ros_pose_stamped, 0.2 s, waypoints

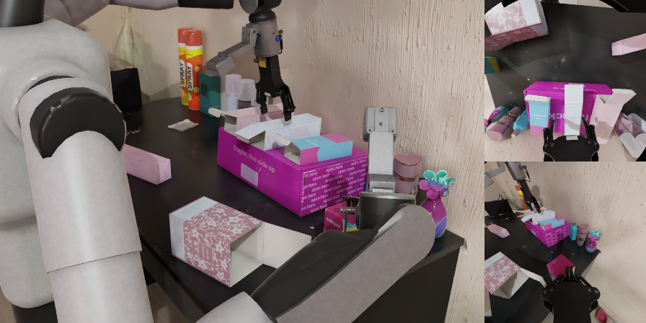R 441 -238 173, 65 64 -41, 70 -71 -1, 0. L 555 159 198, 18 -2 -98, -9 100 -4, 70. Camera -118 -704 559, 51 76 -41, 83 -56 0
right_pose: {position: {x: 0.4408, y: -0.2385, z: 0.1728}, orientation: {x: -0.777, y: -0.317, z: -0.503, w: 0.209}}
right_gripper: {position: 0.0000}
left_pose: {position: {x: 0.5549, y: 0.1591, z: 0.1979}, orientation: {x: -0.045, y: 0.995, z: -0.015, w: 0.088}}
left_gripper: {position: 0.0696}

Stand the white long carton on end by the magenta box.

right_pose: {position: {x: 0.4405, y: -0.2385, z: 0.1727}, orientation: {x: -0.777, y: -0.317, z: -0.503, w: 0.209}}
left_pose: {position: {x: 0.5607, y: 0.1673, z: 0.1970}, orientation: {x: -0.040, y: 0.995, z: -0.004, w: 0.095}}
left_gripper: {position: 0.0704}
